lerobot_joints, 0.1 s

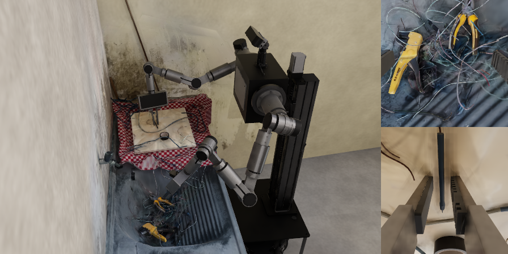R joints 163 -104 -63 -42 -16 115 74, 510 -181 48, -7 25 -96, -97 -25 1, 16. L joints -110 -67 97 -124 -42 107 9, 458 381 63, 39 -32 -87, -64 -77 -1, 82. Camera 497 1559 1202, -9 -82 -56, -99 10 0
{"right_j1.pos": 162.7, "right_j2.pos": -103.7, "right_j3.pos": -63.0, "right_j4.pos": -42.2, "right_j5.pos": -16.5, "right_j6.pos": 114.8, "right_j7.pos": 74.1, "right_grip.pos": 17, "left_j1.pos": -109.6, "left_j2.pos": -67.4, "left_j3.pos": 96.8, "left_j4.pos": -124.4, "left_j5.pos": -42.3, "left_j6.pos": 107.5, "left_j7.pos": 9.3, "left_grip.pos": 89}

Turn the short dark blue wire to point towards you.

{"right_j1.pos": 162.8, "right_j2.pos": -103.7, "right_j3.pos": -63.0, "right_j4.pos": -41.8, "right_j5.pos": -16.5, "right_j6.pos": 114.7, "right_j7.pos": 74.2, "right_grip.pos": 0, "left_j1.pos": -109.6, "left_j2.pos": -67.4, "left_j3.pos": 96.8, "left_j4.pos": -124.4, "left_j5.pos": -42.3, "left_j6.pos": 107.5, "left_j7.pos": 9.3, "left_grip.pos": 88}
